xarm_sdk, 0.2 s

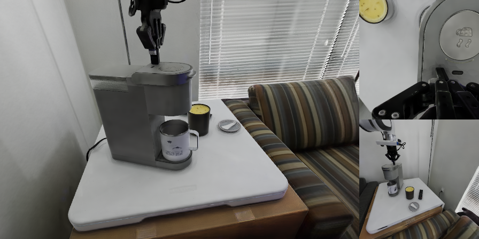R 750 184 319, 1 1 -100, -53 85 0, 0. Camera 325 479 434, 65 -57 -51, -67 -74 -4
arm.set_servo_cartesian([750.4, 184.5, 319.2, 180.0, 0.6, -148.3])
arm.set_gripper_position(0)

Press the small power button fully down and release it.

arm.set_servo_cartesian([749.7, 184.7, 315.6, 180.2, 1.0, -148.4])
